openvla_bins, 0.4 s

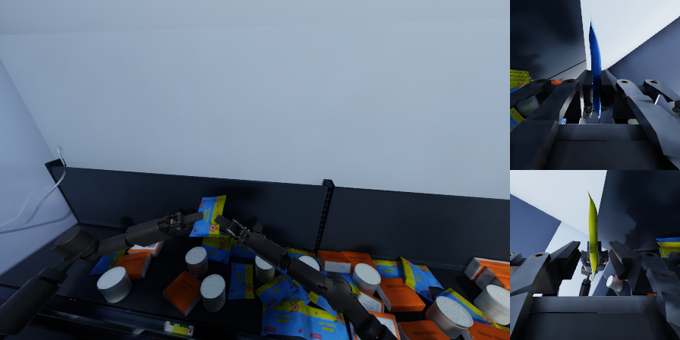R -98 162 526, -84 -35 42, 15 60 79, 42. L -174 151 547, 96 -29 4, -15 -59 -80, 8. Base. Camera 653, 1 -90 -44

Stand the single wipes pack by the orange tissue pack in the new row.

124 126 130 128 128 128 142 128 128 128 128 128 128 8 128 128 128
